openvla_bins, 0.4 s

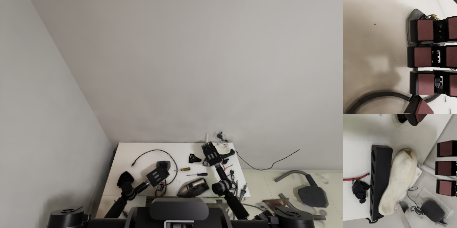R 316 368 1377, -70 9 71, 46 -70 55, 66, tips -26 91 162, -18 158 184, -23 181 160, -21 200 131. L -65 567 1324, 80 55 24, -16 58 -80, 7, tips -15 -101 153, -30 -102 124, -39 -123 103, -37 -141 77. Camera 1410, -2 -68 -73

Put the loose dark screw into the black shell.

128 128 128 128 128 128 142 128 128 128 128 128 128 128 128 128 128 128 128 67 103 142 129 94 98 13 128 128 128 128 128 128 128 128 128 128 128 128
